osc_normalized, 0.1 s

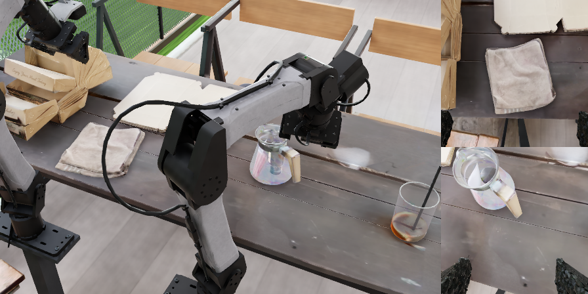R 301 -297 243, 52 21 -83, 23 -97 -10, 67. L 280 278 312, 48 1 -88, 0 -100 -1, 94. Camera -534 -495 877, 71 33 -62, 43 -90 0

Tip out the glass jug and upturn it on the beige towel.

[0.037, -0.011, -0.060, 0.036, -0.036, 0.090, -0.41, 0.000, 0.000, 0.000, 0.000, 0.000, 0.000, -1.00]
